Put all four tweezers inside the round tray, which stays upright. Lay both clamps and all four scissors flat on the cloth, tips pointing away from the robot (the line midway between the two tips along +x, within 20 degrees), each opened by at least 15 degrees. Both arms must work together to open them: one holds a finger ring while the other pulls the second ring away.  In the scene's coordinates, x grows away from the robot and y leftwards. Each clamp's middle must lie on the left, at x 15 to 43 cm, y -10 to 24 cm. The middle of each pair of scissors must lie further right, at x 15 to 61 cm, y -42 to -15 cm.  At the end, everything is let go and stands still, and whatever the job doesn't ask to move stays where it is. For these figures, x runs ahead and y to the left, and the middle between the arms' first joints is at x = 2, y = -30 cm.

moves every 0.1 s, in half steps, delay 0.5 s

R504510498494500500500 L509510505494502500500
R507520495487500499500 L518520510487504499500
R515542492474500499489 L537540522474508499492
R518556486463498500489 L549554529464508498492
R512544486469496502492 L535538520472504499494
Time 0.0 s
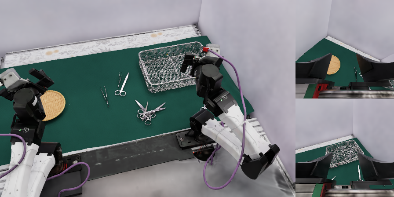C551 R555682449500494600599514501090 L397676420458490590584458535090

R503552484465490504490 L531530516471500496493
R497562482462486504491 L529522515474498493493
R496550483468486503493 L525510514480498493495
R497552482465486504490 L538526520474504493493
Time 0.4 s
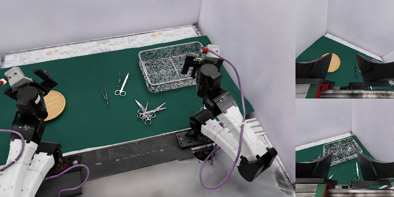C551 R557686449503501600599512496083 L401682422462498592585461534086

R489554482462482504491 L541534520471504493493
R489542485469482502494 L537520519478504491495
R498546485466486499491 L547524522475506492493
R499548483467484498491 L548528524473506492493
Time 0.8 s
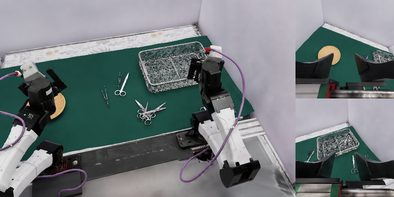C551 R562695447508520598599511490070 L408691427466517593588469537077

R501536487473486497493 L545516521480506490495
R506542487471488496490 L551520526477508490493
R508546488469486496491 L554530526472508489494
R506538490473488495494 L551520524477508490495
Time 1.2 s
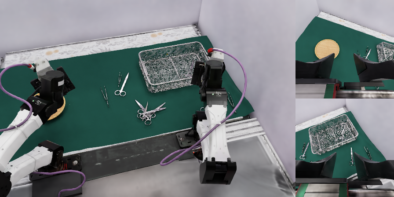C551 R565705445507540591599511488060 L415700431469534589589477540069

R512548489470490495491 L557524526475510489493
R513552488467490495491 L560530526472510489493
R514546491473490495493 L553522525475508489500
R515552489471492496493 L557528529472510489493
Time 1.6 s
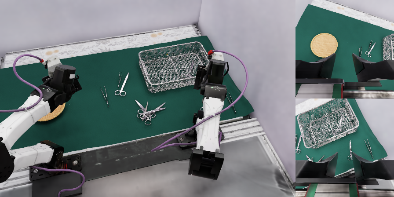C551 R566714443504556583599510488047 L421708434472549582590484541060

R513552488473492495493 L561532527470510489494
R512544489477494496495 L554524526474508490500
R509534492483494495500 L557530526473508492493
R510520495491496495500 L554528521473508492493
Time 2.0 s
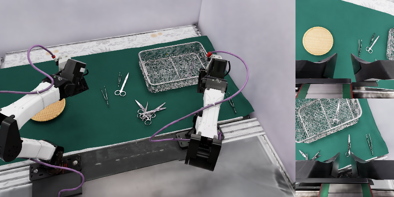C551 R568722441503570571599507489035 L428716438476563574591489539051

R510514498497498495500 L555524522473508492495
R508510499 L542512516483506493500
R508506499 L535508509484506494495
R509502502 L532502506487504494495
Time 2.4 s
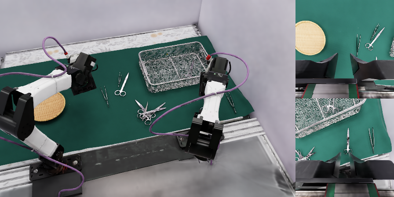C551 R570729440501580560599506490029 L435724443480576562593494537044

R509502502 L532502512487504494500
R509502502 L529504512488504495500
R507502504 L524502506490504496500
R506500502 L522498506493504496500
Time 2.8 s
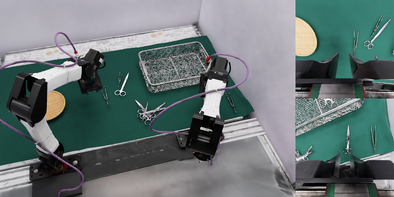C551 R570731439500583556599506491029 L441730446484584552594498534038

R505498504 L519492506495502496500
L520492507495502496500
L520492507494504498500
L520494507494504498500
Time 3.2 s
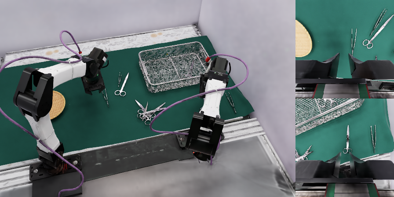C551 R570732439501583556599505491029 L445734447486588546595499532034

L517490505
L511488502
L510484501
L509482502
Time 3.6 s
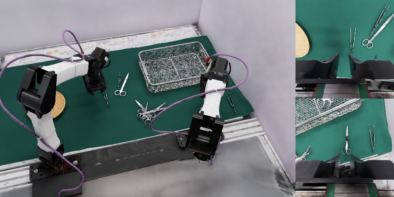C551 R571732439502583556600503491029 L446735448487590542595499531034

L509482502
L509482502
L507484504
L504490501
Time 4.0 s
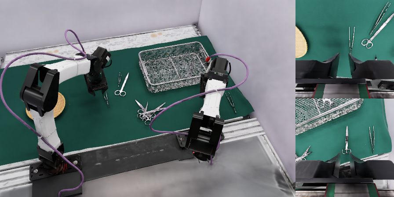C551 R571732440502582557600503491029 L448736448487591540595500531034

L501496498
L500498500
hold
hold
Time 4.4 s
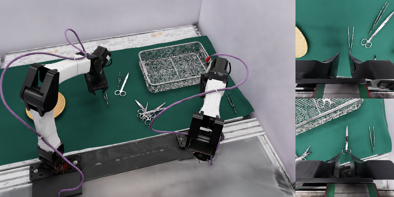C551 R571732440502582557600503491029 L448735449488591540595499530034

hold
hold
R500506503 L503504503
R500510506 L505508504
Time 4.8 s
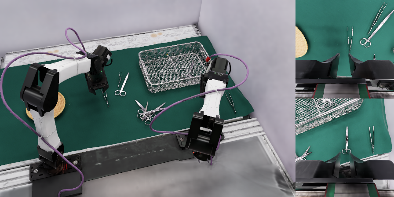C551 R571732440502582557600503491029 L449735449488591540595499530034

R503514508 L508514507
R504516511 L509518508
R505514515 L511524509501498498500
R504516517 L512528511
R504516517 L512528511
R504516517500502500500 L511528509
R504514517 L511530509
R504514517 L509532508
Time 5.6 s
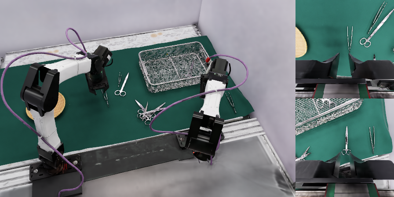C551 R571733440502582557600503491029 L449735448488591540596499529034

R507516517 L508534507
R505512512 L506530505
R504512511 L505530504500494500500
R502510513 L503532503
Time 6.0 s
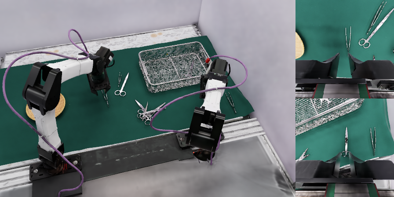C551 R572736442502583556600503491029 L451737449489591540596499529034

R502516510 L502536501
R502518510 L502538501
R504518511 L502538501
R504518511503504500500 L500540500
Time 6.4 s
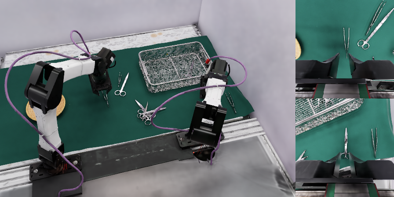C551 R573738443502583555600504491029 L452739451489591541596498529034

R504518511 L498544496
R504518511 L497546495
R504516511 L497546495
R502518513 L497546495
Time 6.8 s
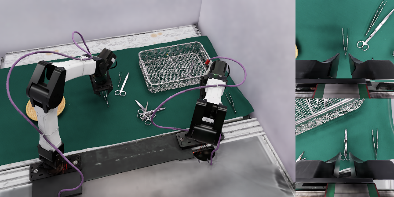C551 R573741444502583555600503491029 L453741451489591541595498530034

R504516511 L497544495
R502518510 L495544493
R501516508 L494544492
R502518507 L491546492
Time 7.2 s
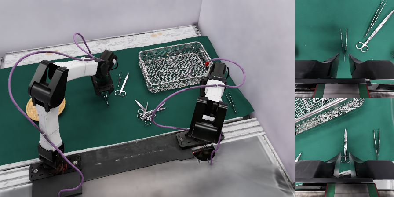C551 R573743445503583556600503491029 L454744452490591541595497530034

R500518506 L491546492
R500518506 L491546492
R500518506 L491546492
R500520506 L491546492
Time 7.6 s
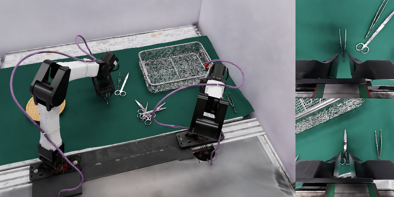C551 R574746445503583556599503490029 L455746453490591541595497530034

R499526502 L491546492
R497532495495504503500 L491546492
R500500500500500500500 L500500500500500500500
R500500500 L500500500
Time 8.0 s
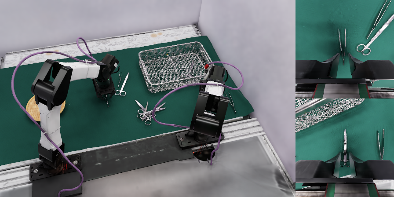C551 R574749446503582556599503490029 L455749453490591541595497530034

R500500494
R497502495
R497502495
R497502495 L498504499
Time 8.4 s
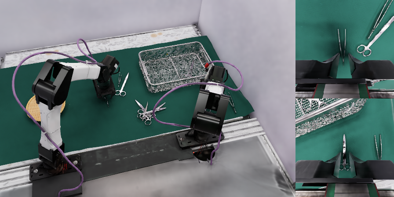C551 R575748449504579561600502490029 L455751453490590542595497530034

R497502495 L498504499
R494508492
R494512489493500502500
R493518486492502503500
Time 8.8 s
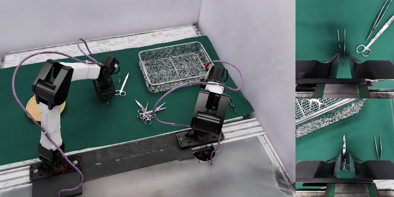C551 R575748449504579561600502490029 L455750453490590541595497530034

R493522483492502503500
R500500500500500500500
R500500500
R498500499
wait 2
R497498492495502503500 L497500497499498502500
R495496488489504504500 L493498496499496504500
R492494485486504507500 L493496496498496506500
R495496488488504505500 L493498496499496504500
R497496495493504505500 L493498499
R497502500 L494504500
R497506500 L494508500
R497506500 L494508500
R497506500 L494508500
R497506500 L494508500
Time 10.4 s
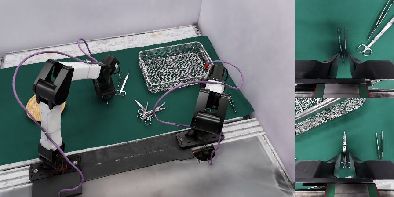C551 R574749447503582557599503490029 L455751452489591540595498530034

R497506500 L494508500
R497506500 L494508500
R497506500 L494508500
R498506499 L494508500
R497506497 L496508499
R497506497499502502471 L496508499500498503467
R495506496497502500471 L494508498499498502467
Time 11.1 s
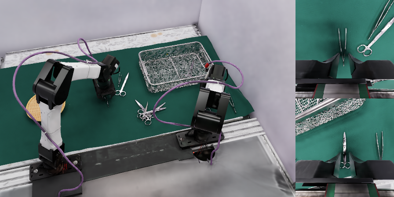C551 R574749447503582557599503490029 L455751452489591540595498531034

R495506496497500503482 L494508495497500503479
R494506495497500503490 L492508491496500502495
R494506495497500503490 L492508491496500502495
R495504496497500503490 L492508491496500502495
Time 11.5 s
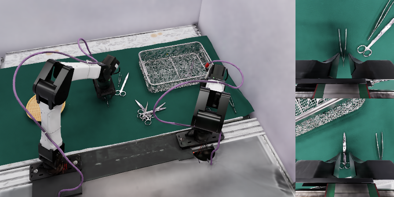C551 R575749448504582557599503489023 L455751453488591541595498531027

R494506495 L492508491
R494506495 L492508491
R494504495 L495508490
R494504495 L495508490
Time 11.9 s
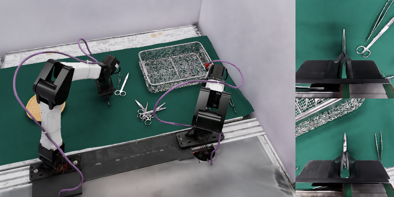C551 R575749448505582557599502488010 L455751454488590542595497532006

R498484511510498501490 L502488501504500498495
R505462528521498497490 L507466514511500494495
R507432538527498494490 L513434525519500490495
R510402543531500492490 L518404534529500485495
R508412539525498496490 L519406533529500485495
R506432532520498496490 L518412531526500486495
R501466517511498499490 L515430529522500487495
R498482509 L513448522516500490495
R499480510507498501490 L513450522515500489495
R501478511508498499490 L513450522515500489495
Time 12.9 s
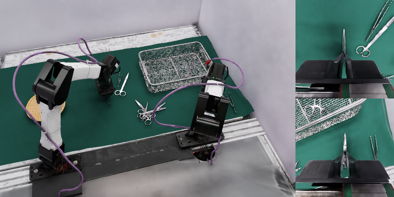C551 R576743450507578563599501488010 L455749454489589543595496532006

R499456513508498499490 L494452516514500491495
R499436513508498499490 L478458507509502492495
R497412513507498498490 L451474495
R492406506 L426494481497502500495
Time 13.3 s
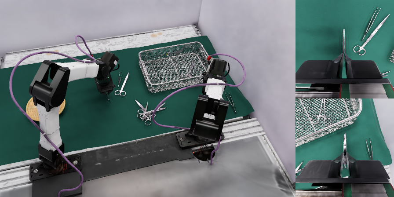C551 R576739452508576565599500488010 L456745455490588547595494532006

R486416498 L420506473492504503495
R460442497493496502490 L422504471490506502495
R438466498490494502490 L422500471490510502495
R425484501489494501490 L421500468490510502495
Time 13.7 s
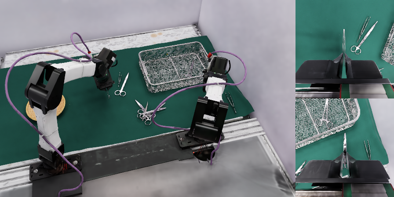C551 R576733453508573567599500488010 L455738457493585553594488532006

R427496505489498501490 L420502467490510502495
R431502512493502499490 L421504465490512502495
R432506517494504498490 L423506464487512502495
R431504521497504497490 L423506464487512502495
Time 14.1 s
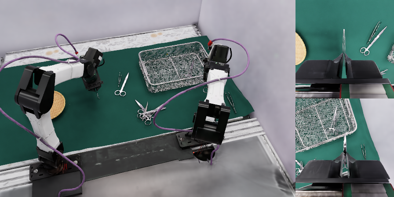C551 R572719456504571570600501493010 L442737455490585551593489536006

R431500527500504497490 L424506462487512502495
R431496533503504497490 L424508457486514501495
R427494537507504498490 L424510457485514502495
R425492540507504498490 L424510457486514501495
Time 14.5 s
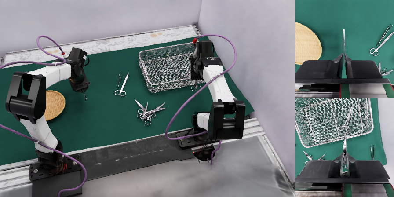C551 R557719457496575566600503504010 L428735451489586550592490537006

R421490542510502498490 L426510457486514501495
R419490543508502499490 L428510455484514500495
R418492542510500501490 L429508456484516500495
R418492542510500501490 L429508459484516500495
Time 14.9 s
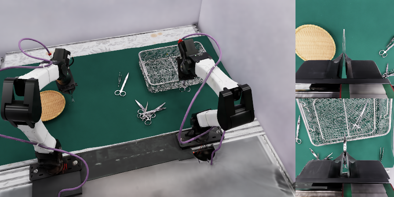C551 R543721458492579561599502510010 L414734448487586549592493538006

R416494541510500501490 L437522463486516498495
R413494541508498499490 L441532467489516498495
R413494541508498499490 L446540471490516496495
R412496540508498499490 L467554479491516495495
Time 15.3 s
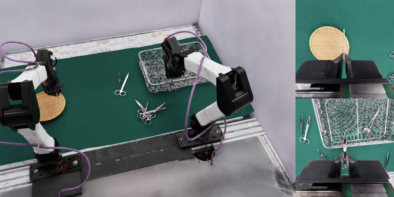C551 R529722461490580558599502515010 L399733444484587546592496539006

R413496538508496499490 L487562491494514495495
R412498537507496501490 L503566500495514493495
R412498537506496500490 L509558502497514495495
R412498537506496500490 L508546507500512494495
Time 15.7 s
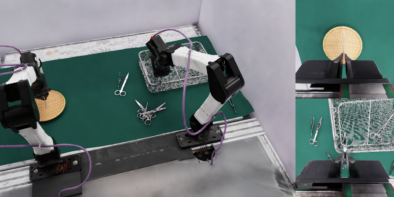C551 R515723464486581557598502520010 L386734439483589542592499539006

R411500534506494500490 L509538508500510494495
R414504528505494497490 L509532505500508494495
R415506527503492497490 L510532504497508495495
R414508525501492496490 L511532499495508493495
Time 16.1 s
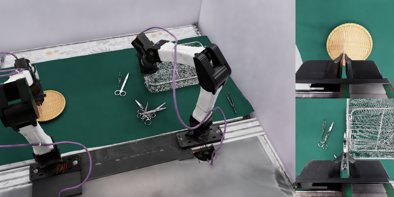C551 R501724468483582555597503526010 L382740436483590540593501538006

R416510522500492494490 L511530499495508493495
R418512521498492493490 L510528498495508493495
R417516515498490493490 L511526496495508493495
R422524514497488492490 L511524496495508493495
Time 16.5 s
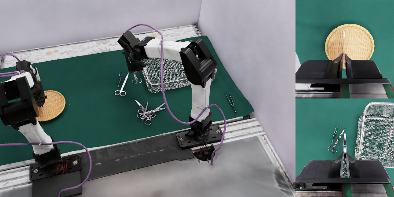C551 R486724472478581554595504531010 L382743437483590541593501536006

R424534511495484493490 L512524495495508493495
R425542509494482492490 L512524495495508493495
R438560507497486492490 L512522495495506493495
R452572503497490492490 L508514499497504495495
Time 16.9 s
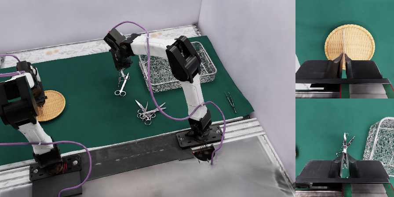C551 R471725477475581553593505536010 L382744437483589542593501536006

R469574499499492492490 L504504501
R473558503501494496490
R476542509506496500490 L501502498498500499516
R479530511506496502490 L501502498498500499516
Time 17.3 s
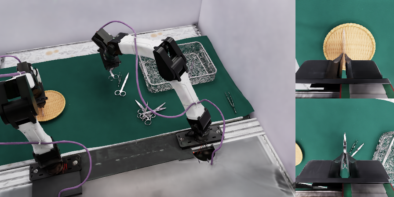C551 R457728480472582550591506541010 L382746437485590541594500535006

R481526510507498504490 L500500497498500499514
R486532507506498500490
R492536503 L498496499
R497542500 L498496499
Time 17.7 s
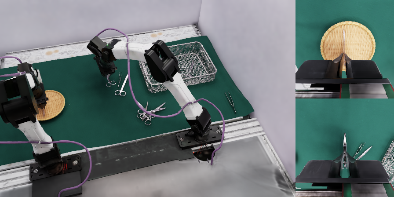C551 R453740479475585546590503543010 L383747437487590541594499533006

R501542498 L498496499
R503538500 L498496499
R504538498 L498496499
R504538498 L498496499
